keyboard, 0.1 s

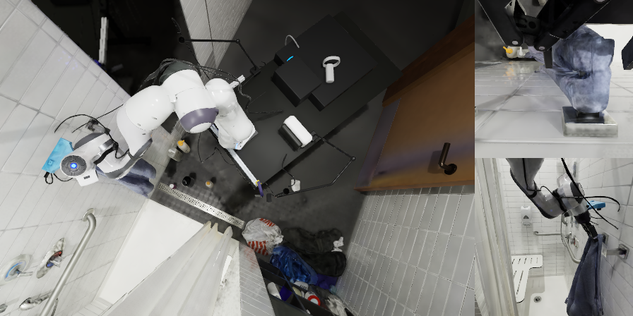R -672 1016 172, -46 87 20, -41 -1 -91, 72. Camera 1770, 0 98 18, 100 0 0

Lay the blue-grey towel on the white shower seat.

> x1
